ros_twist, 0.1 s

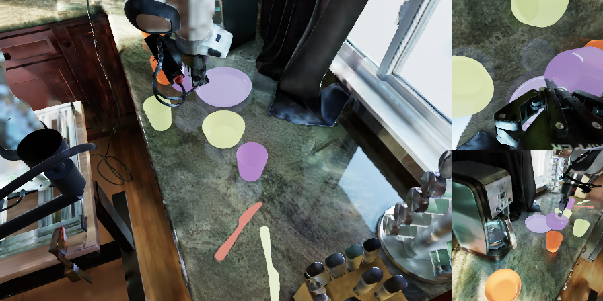R 476 2 102, -1 27 -96, -17 95 26, 2. Camera 337 -672 679, 20 57 -80, 94 -34 -1

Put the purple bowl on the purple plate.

twist: {linear: {x: -0.003, y: -0.001, z: -0.008}, angular: {x: -0.02, y: -0.01, z: -0.01}}
gripper: {position: 0.000}
